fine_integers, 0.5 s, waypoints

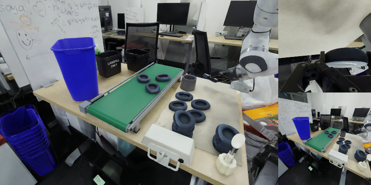R 607 -333 74, 81 -1 -59, 29 88 38, 73. Camera 180 481 465, 72 -45 -53, -53 -85 0
60717,-33342,7383,5541,21445,2689,7323

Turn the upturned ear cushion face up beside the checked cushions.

59943,-30149,10610,10056,19931,6542,5550
